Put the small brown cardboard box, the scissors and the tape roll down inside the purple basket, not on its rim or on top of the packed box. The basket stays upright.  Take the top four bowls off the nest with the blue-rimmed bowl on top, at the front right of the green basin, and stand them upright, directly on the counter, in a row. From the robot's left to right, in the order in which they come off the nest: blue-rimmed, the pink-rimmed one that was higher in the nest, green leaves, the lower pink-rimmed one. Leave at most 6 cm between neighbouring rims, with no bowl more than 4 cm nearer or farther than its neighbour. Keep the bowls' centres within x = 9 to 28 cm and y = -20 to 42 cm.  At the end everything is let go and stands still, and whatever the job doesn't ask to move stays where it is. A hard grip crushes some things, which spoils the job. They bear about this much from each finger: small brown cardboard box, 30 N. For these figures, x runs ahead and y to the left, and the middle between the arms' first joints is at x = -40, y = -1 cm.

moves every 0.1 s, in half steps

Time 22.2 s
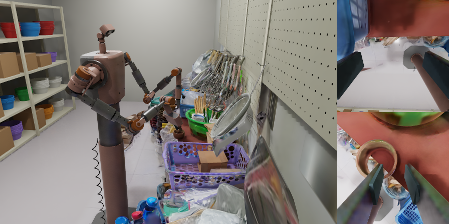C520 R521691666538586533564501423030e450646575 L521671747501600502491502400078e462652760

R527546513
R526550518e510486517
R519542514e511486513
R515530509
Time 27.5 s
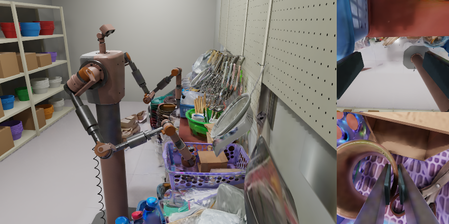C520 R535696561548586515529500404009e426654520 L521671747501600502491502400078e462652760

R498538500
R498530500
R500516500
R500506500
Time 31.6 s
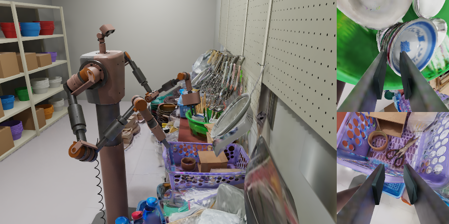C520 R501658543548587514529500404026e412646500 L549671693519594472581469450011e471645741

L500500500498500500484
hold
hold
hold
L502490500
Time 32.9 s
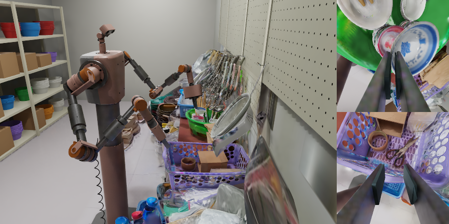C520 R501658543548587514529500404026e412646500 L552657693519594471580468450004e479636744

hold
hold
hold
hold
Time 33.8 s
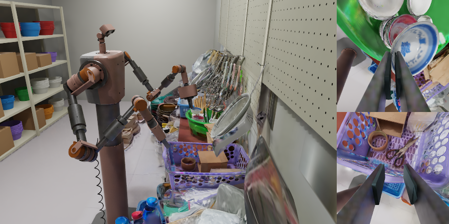C520 R501658543548587514529500404026e412646500 L540657691522593473581466451004e473643744

L376500464503504490497e449550513
L370502464503506490497
L387514471503504490497
L405528477503502490497
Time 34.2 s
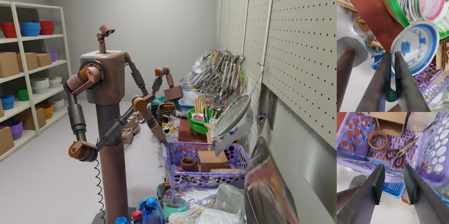C520 R501658543548587514529500404026e412646500 L517659685529592475577462449004e463652745

L443556487503502492497e451536537
L474578497501502494497e451532557
L507604509503502494497
L528618515503500494497
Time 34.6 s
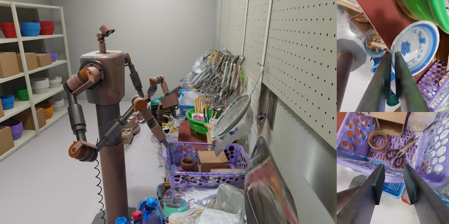C520 R501658543548587514529500404026e412646500 L514674683534590474574457448004e453659753

L530608517
L528588517
L525572514
L525564514e477508512
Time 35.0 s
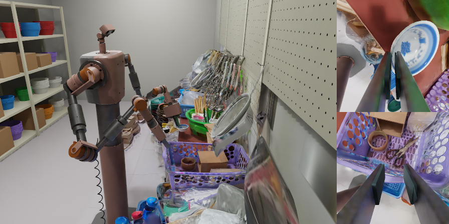C520 R501658543548587514529500404026e412646500 L520692685535590475574457448004e447661760

L521552512e480508506
L517542508
L509530505
L504522502
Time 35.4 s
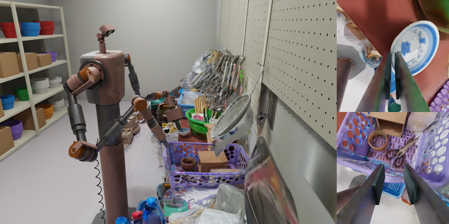C520 R501658543548587514529500404026e412646500 L522699687534591475574458448004e445662761

L500514500
L500504500
hold
hold
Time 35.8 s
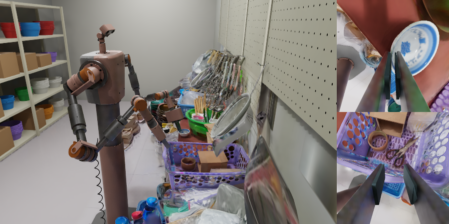C520 R501658543548587514529500404026e412646500 L522700687534591475574458448004e444662761

L500500500500500498514
L500500500500500498513
L500500500500500500505
hold
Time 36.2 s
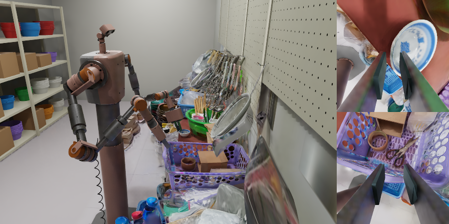C520 R501658543548587514529500404026e412646500 L522701687535591476574458448017e444663761

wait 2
L491478507
L483456514
L485434513
L489422513
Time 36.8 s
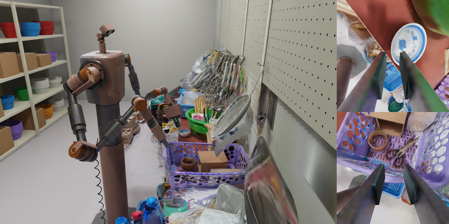C520 R501658543548587514529500404026e412646500 L519691689534591476574458448017e446661761

L507398509498500502500
L521382508
L531372507498500502500e576460452
L529374505498500504500e577454446
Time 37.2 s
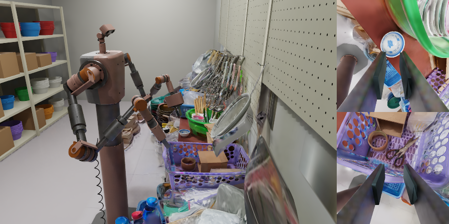C520 R501658543548587514529500404026e412646500 L523669692532592476575460448017e458655756

L539402506497500506500
L549428511497500508500
L573464523495498515500
L593486529496498517500
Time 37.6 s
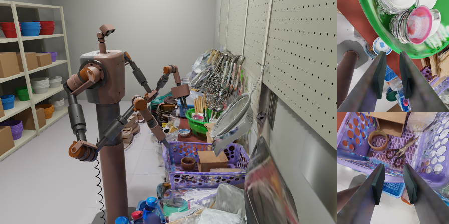C520 R501658543548587514529500404026e412646500 L534657695524593473578465448017e471646752

L587498528497498512500
L572504521499498508500
L545522506
L526540496
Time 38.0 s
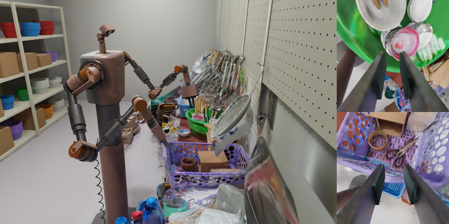C520 R501658543548587514529500404026e412646500 L547659697520594472580468450017e477639752

L511538491
L505532491
L503526492e497504510
L503524494e497502512
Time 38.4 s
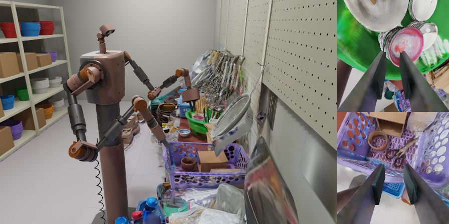C520 R501658543548587514529500404026e412646500 L548665695520594472580468450017e476641753

L502514498
L502506500
hold
hold
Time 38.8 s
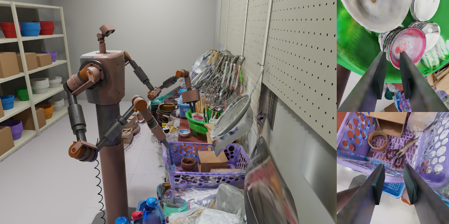C520 R501658543548587514529500404026e412646500 L549667695520594472580468450017e476641753

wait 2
L500510496
L499520492
L499524492
L499522494
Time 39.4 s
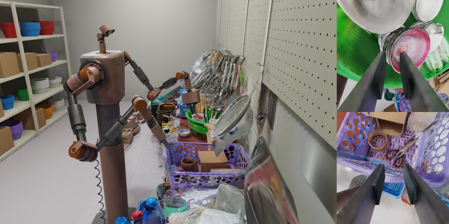C520 R501658543548587514529500404026e412646500 L549670695520594472580468450017e475642753

L502520496
L503520494
L502512496
L500504500
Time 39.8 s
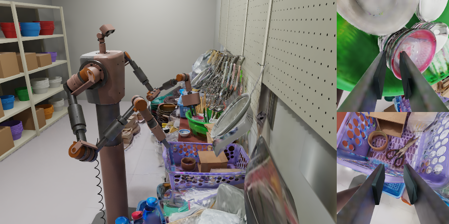C520 R501658543548587514529500404026e412646500 L550673694520594473581468450017e474643753

hold
hold
L500500500500500500484
L500500500500500500484
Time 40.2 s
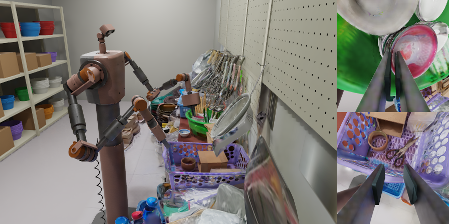C520 R501658543548587514529500404026e412646500 L550673694520594473580468449004e474643753

hold
hold
hold
L502488500
L504476500
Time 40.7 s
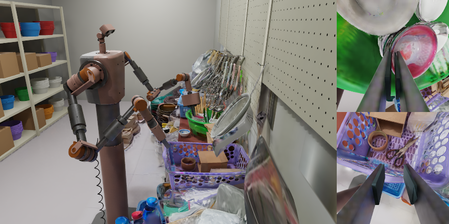C520 R501658543548587514529500404026e412646500 L550672694520594473580469450004e475642753

L508450501
L512430503
L514430501
L512438501
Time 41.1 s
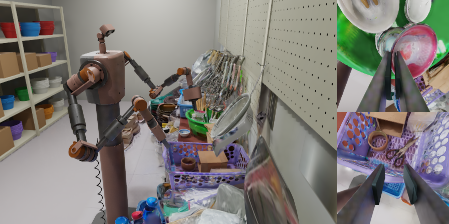C520 R501658543548587514529500404026e412646500 L551660695520594473580469449003e480637752

L506466501
L502488500
hold
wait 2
L484496483500502498498
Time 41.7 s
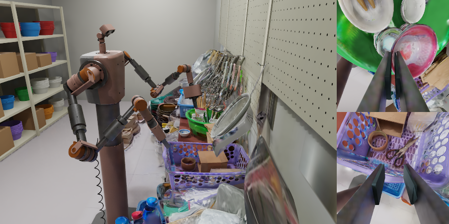C520 R501658543548587514529500404026e412646500 L552657694520594473580468450003e481635751

L467494467499502494498
L442490441501506490498
L426488423503508488498
L419504415503510488498
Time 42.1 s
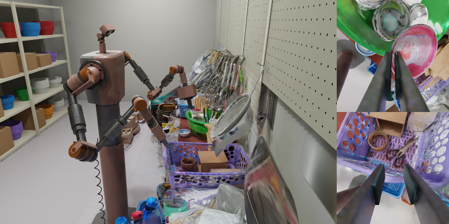C520 R501658543548587514529500404026e412646500 L540655682526593473576463447003e476640746

L417522416503510486498e471532487
L429560431501508490498e462538506
L440590443501508492498
L454612460502504496498
